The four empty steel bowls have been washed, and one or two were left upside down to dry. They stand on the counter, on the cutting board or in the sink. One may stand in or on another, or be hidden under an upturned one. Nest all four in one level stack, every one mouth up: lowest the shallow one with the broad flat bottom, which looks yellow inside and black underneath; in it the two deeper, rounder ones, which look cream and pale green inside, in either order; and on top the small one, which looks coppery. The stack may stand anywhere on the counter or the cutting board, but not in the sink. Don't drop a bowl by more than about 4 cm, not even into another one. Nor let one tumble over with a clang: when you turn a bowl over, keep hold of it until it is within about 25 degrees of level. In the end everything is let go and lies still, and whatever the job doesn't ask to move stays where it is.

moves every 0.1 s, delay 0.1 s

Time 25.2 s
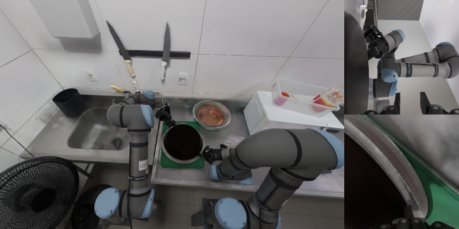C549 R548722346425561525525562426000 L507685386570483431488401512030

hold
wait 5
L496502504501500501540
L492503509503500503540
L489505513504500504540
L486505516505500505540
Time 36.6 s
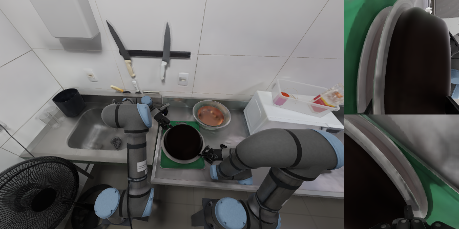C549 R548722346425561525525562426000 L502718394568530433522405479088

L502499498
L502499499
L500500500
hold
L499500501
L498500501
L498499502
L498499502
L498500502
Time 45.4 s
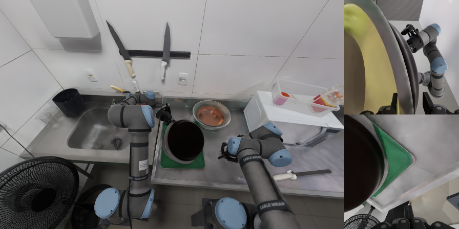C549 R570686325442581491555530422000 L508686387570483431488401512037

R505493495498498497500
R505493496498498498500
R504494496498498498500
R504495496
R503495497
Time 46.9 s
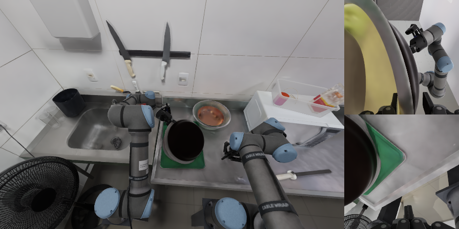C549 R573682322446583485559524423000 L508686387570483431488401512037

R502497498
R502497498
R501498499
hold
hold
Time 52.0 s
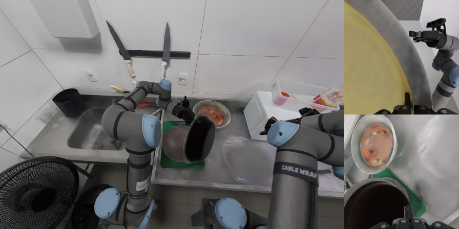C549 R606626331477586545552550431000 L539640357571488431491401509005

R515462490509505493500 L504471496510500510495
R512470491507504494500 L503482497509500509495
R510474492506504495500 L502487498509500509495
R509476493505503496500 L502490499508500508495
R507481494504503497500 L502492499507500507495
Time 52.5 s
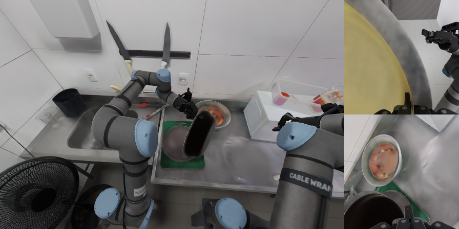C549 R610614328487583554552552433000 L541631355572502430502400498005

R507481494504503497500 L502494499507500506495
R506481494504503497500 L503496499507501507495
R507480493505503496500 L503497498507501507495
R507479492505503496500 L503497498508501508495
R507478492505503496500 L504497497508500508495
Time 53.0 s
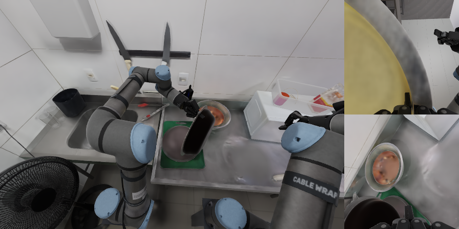C549 R612609326491581558552553433000 L541629355571513431509401491005

R507479492505503496500 L504497497508500508495
R506478492505503496500 L504498497508501508495
R506478491505503496500 L504499497508502508495
R506478491505503496500 L504499497509503508495
R506478490505503496500 L504499497509503508495
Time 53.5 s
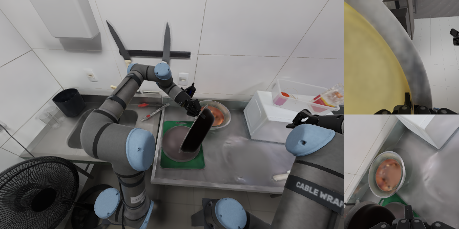C549 R614602323496578562552555435000 L542628354569524432517403483005

R506478490504503496500 L504499497510503508495
R505482492504502496500 L503499498508502507495
R504482492504502496500 L503499497509504507495
R504482491504502496500 L503499497509505507495
R504480490504503496500 L504499497510506507495
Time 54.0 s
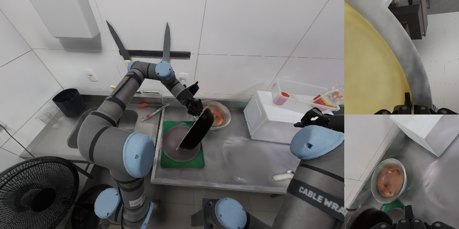C549 R616596320501575566553555436000 L543628353564535432524406474005

R504479490504503496500 L504499497510507507495
R504481491504503497500 L504499498509506506495
R504481491504503496500 L504500497510507507495
R504481490504503496500 L504500497511508508495
R503480489504503496500 L505501497512509509495
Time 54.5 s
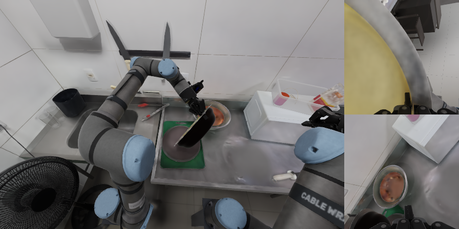C549 R617590317506573568553556436000 L544628352557546432528411463005

R503482490503502497500 L504501498511509508495
R503482490503503496500 L505501497513510510495
R502481490504503496500 L506501497515512511495
R502485492503502497500 L505501497514511510495
R502487493503502497500 L506500497516512511495
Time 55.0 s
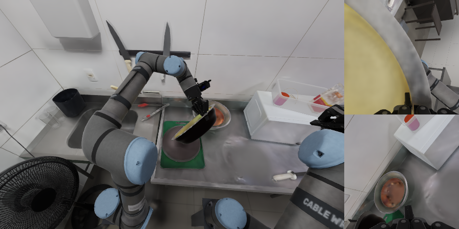C549 R618585314511570571554556437000 L545628350545560434532420449005

R501489494502502498500 L507500496519514511495
R501492496 L508500496522515511495
R501495497 L509500496524516511495
R500497499 L509500496526517511495
L509500496527518510495
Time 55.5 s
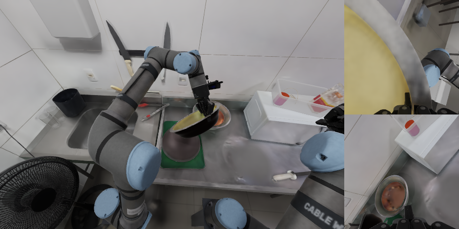C549 R618582312514568572554556437000 L547628349528577442531436430005

L509499496527518510495
L509499496527518509495
L510498496527518508495
L510497496527517507495
L508497497522513505495
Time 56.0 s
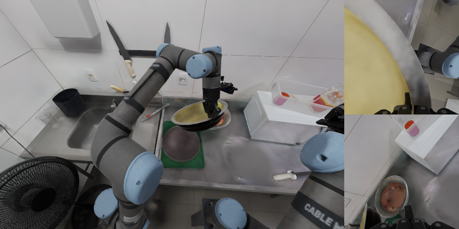C549 R618581312514568572554556437000 L549628347510592462521461411005

L508497497521513503495
L507498497520512502495
L506498497518511501495
L506498497518511501495
L506498498517511500495
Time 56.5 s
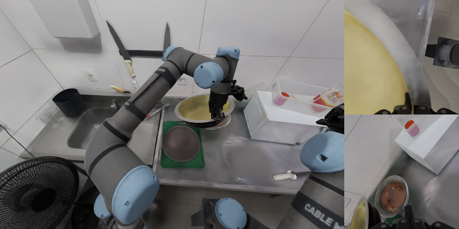C549 R618581312514568572554556437000 L551627346503598482510482402005

L506498498516510500495
L506498498515509500495
L505499498514508500495
L505499498512508500495
L504499498511507500495
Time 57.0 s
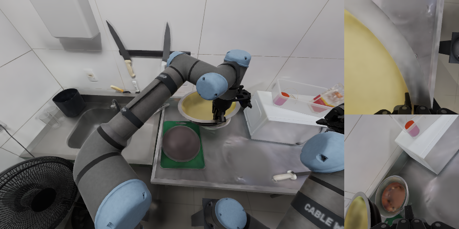C549 R618581312514568572554556437000 L553627345502600498500498400005

L504499499511507500495
L504499499510506500495
L504499499510506500495
L504498499510506500495
L504498499510506500495
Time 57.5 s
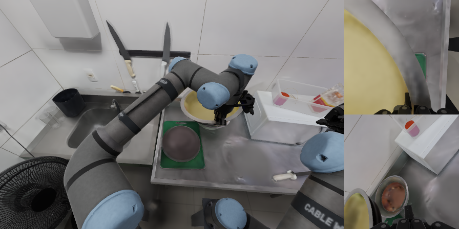C549 R618581312514568572554556437000 L554627344502600508493508401005

L504498499510506500495
L504498499510506500495
L504499499510506500495
L504499499509505500495
L503499499506504499495
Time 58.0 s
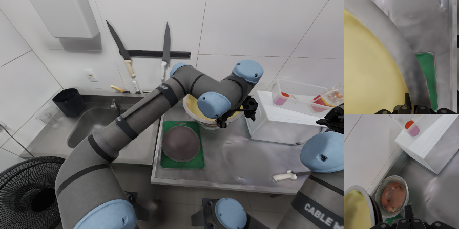C549 R618581312514568572554556437000 L555626344503598518487518403005

L503499500504503499495
L502499500
hold
hold
hold
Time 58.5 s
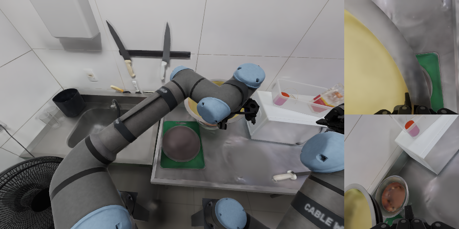C549 R618581312514568572554556437000 L555626344504598522484522404005

hold
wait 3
L503504500500501501495
L513515501500506502495
L527532501500514503495
L543553501501523504495
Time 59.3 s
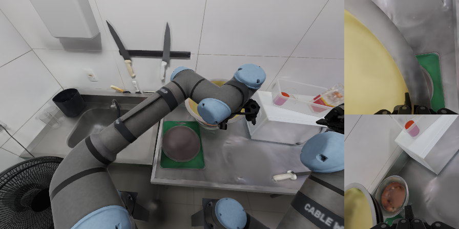C549 R618581312514568572554556437000 L556627344504597522482523404005

L558576498501532506495
L570596493501540507495
L577613487501546508495
L560592487501537507495
L560601481501540507495
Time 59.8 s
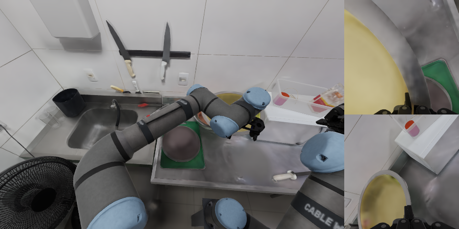C549 R618581312514568572554556437000 L573649343506597522450522416005

L558608474502542507495
L545587478502533506495
L545596471502537506495
L542600466502538507495
L539605462502540507495
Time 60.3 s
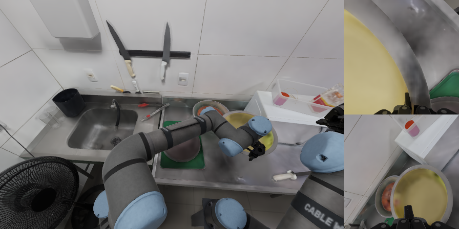C549 R618581312514568572554556437000 L590677337508597521421519442005

L534603460502539507495
L527590463502534506495
L519569471501526504495
L511546480501517503495
L506528488500510502495
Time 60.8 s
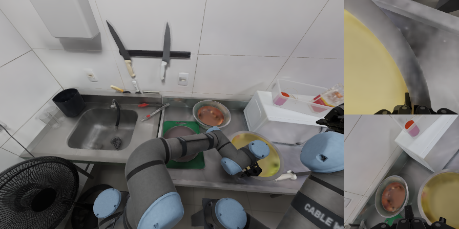C549 R618581312514568572554556437000 L599705326509597521404514475005

L503515493500505501495
L501508496
L500505498
L500504499
L500503499
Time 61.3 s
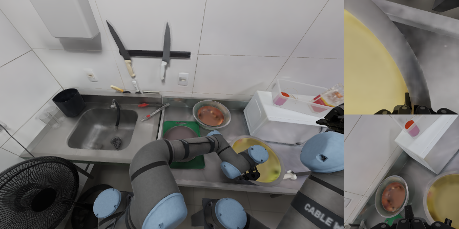C549 R618581312514568572554556437000 L600709324510597520403513482005

hold
hold
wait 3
L507510507
L518532520
L524543527
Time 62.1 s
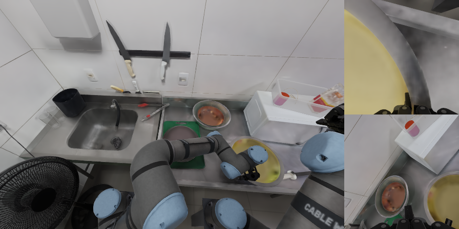C549 R618581312514568572554556437000 L601711324509598520403513482005

L521537525
L515527519
L509515511
L505507506
L503503504
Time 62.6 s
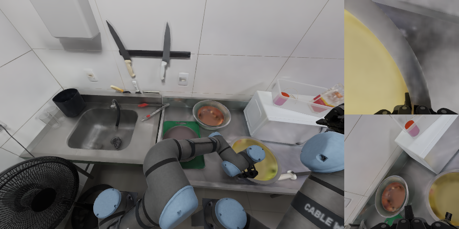C549 R618581312514568572554556437000 L606721329509598520403513482005

L501501502
hold
hold
hold
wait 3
L499499499500500500535
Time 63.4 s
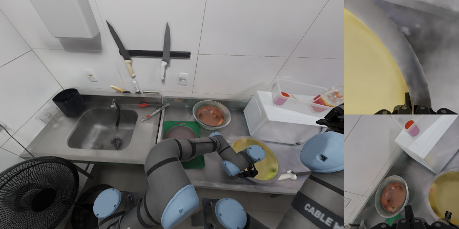C549 R618581312514568572554556437000 L607722330510597520403513482005

L499499499500500500535
L499498499500500500535
L500498500500500500535
L499486497500500500521
L498474495500500500506
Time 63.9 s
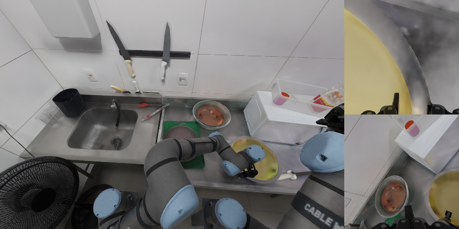C549 R618581312514568572554556437000 L606721330509598520403513482037

L497455491
L496440488
L495433487
L495431486
L496447489
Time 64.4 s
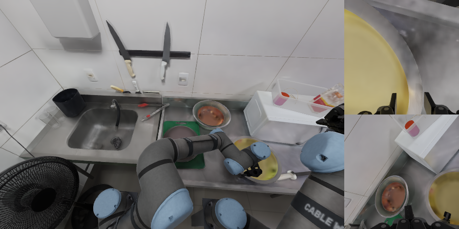C549 R618581312514568572554556437000 L605708327509598520403513482040

L498464493
L499479496
L500489498
L501495499
L501497500
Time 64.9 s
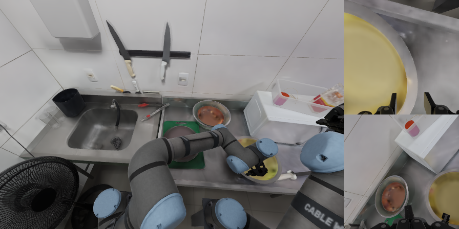C549 R618581312514568572554556437000 L604698325509598520403513482040

hold
hold
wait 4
L496502507499498500500
L486505525497491500500
L469508553494479500500
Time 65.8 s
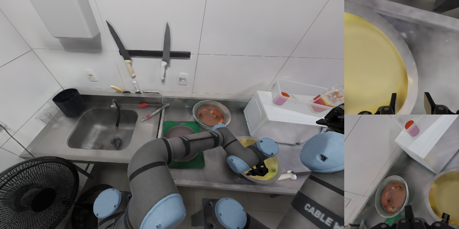C549 R618581312514568572554556437000 L604697326509598520403513481040

L446513584490465500500
L421516612486451500500
L431513594488459500500
L411514608485450500500
L431510578488462500500
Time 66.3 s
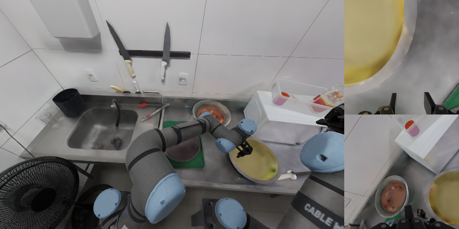C549 R618581312514568572554556437000 L589700350504599513415510449040

L407512593485451500500
L427509570489462500500
L400511585486449500500
L421508564489460500500
L394509576485448499500
